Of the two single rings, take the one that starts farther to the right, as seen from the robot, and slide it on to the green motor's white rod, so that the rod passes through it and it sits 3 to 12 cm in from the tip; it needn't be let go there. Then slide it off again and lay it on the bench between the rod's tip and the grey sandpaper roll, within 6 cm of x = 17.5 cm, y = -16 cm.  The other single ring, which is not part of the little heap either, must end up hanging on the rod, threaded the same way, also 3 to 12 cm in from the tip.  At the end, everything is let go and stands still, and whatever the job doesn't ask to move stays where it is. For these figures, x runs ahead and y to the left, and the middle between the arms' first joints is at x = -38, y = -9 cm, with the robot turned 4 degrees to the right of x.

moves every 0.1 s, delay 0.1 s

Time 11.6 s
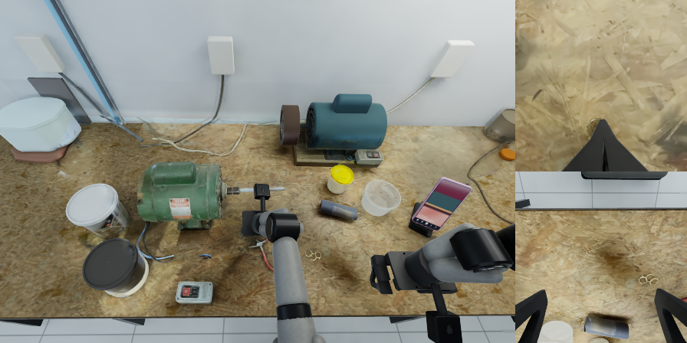C553 R574637283496600500400496498090e636582223 L498679336473585546596525511000e517622236

L506499499
L505499500
L504499500
L504499500
L504499500
L504499500
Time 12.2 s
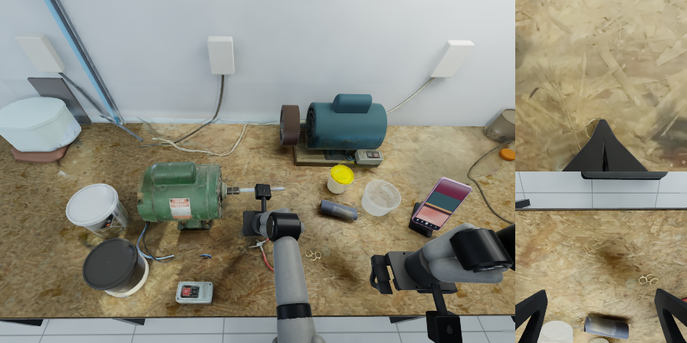C553 R574637283496600500400496498090e636582223 L499679336474585545597524509000e516622236

L503499500
hold
hold
hold
hold
R502503505502501500485 L499495499
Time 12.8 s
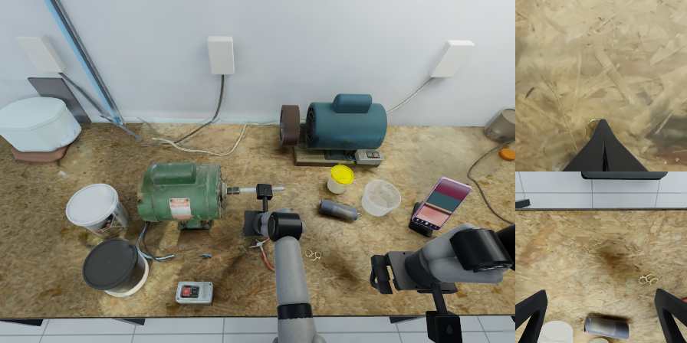C553 R574637283496600500400496498090e636582223 L500678336475586545597524508000e516623236

R503506510503502500485 L498491499500502501500
R502508512504502502494e500496502 L497489500501503501500
R502509512504502502500e501492502 L495489500501503501500
R506507513504502500500 L495488501501503501500
R505505513504502500500 L496489501
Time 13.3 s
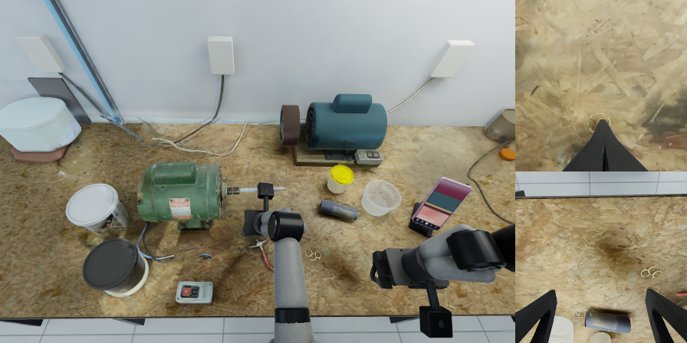C553 R575640287495600506400495500074e636582224 L501675335478586546597523504000e514624235

R504506511504502501485 L495492501501504502500
R502507512504502502485e500501500 L496492502501506503500
R503509512503503502493e499501501 L494493501501506503500
R504507513504503501500 L493493501501506503500
R504506514505503501500 L493493501502506503500
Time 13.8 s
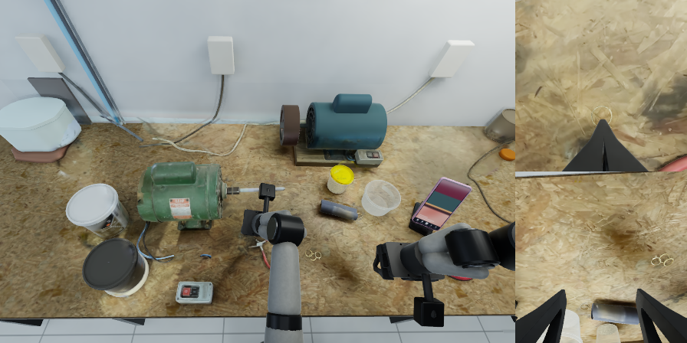C553 R577644293495599513400494503058e636583224 L500674333480586547597525496000e508627233

R502507511503502501500 L494493501502506502500
R503509510503502501485 L495494500501506502500
R503508512504502501485 L495494501501506503500
R502509511503502502493 L496494502501506502500
R503508512504502502500 L496494501501506502500
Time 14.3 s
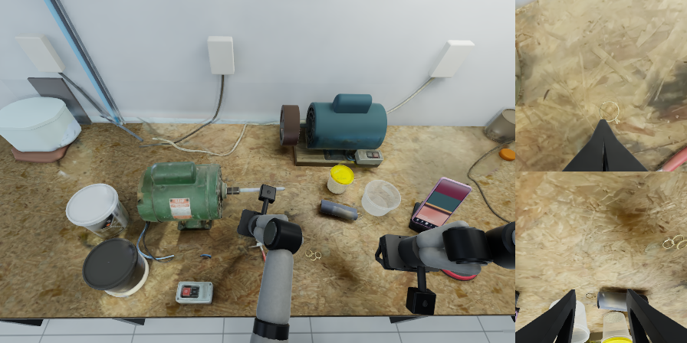C553 R579647299495598520400493507042e634588223 L499672332483585550595528485000e501629230

R503507513504502502500 L496494501502507502500
R502508510503502501500 L497494501502506502500
R502508510503502501485 L496495501501505502500
R502508511504502502485 L498494502501506501500
R504508512504502502493 L498493502502507501500
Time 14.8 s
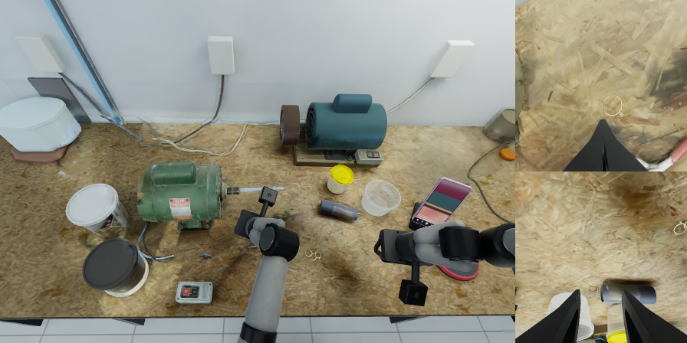C553 R581650305494596527401491510030e632593223 L498671331486584552592530476000e493630229

R503509511504502501500 L496494501502507502500e488501496
R503508512504502501500 L497495501501507502500e489500497
R502507510503502502500 L496494502502506502500
R503507511503502501488 L496495501502506503500
R503508512504501501488 L496494502502507503500
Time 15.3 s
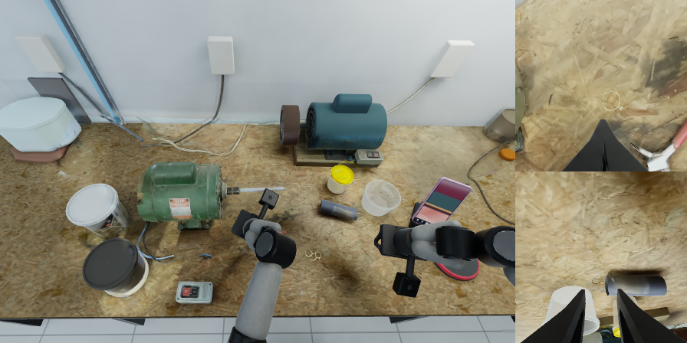C553 R583654311494594534401489513023e630599222 L498670330491584553589531466000e487630227

R502509512504501502494 L497494501502508502500
R502509510503502502500 L495492503502507502500
R503508511503502501500 L497493502502507502500
R502506509503502501500 L499494503502506502500
R501507509503502501494 L498494502501506502500
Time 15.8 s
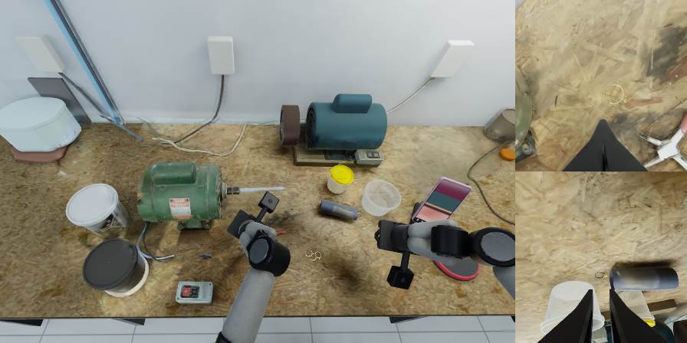C553 R585658317494591540402488514014e627603222 L496670329494583555583534456000e479629225

R500508511503502502494 L499493501501508501500
R502509512503502502500 L497492501502508502500
R500509512503501502500 L496493500502508502500
R500508513504502501500 L498494500501508502500
R499507513504502501496 L497494500501508502500
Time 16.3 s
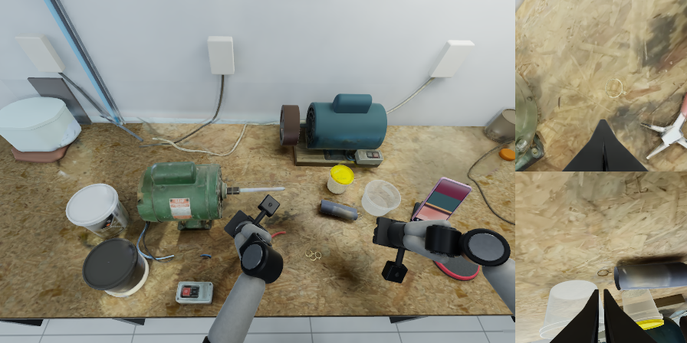C553 R586662322495589545402486517004e624607223 L495668328499583555577536447000e472628224

R498507513503501502500 L497493499501509502500e485496496
R500508513503501501500 L496492499501510502500
R500506514504502501500 L494493499501509503500
R498505511503501501500 L494495499501506502500
R498506510502501501500 L493494498500507502500
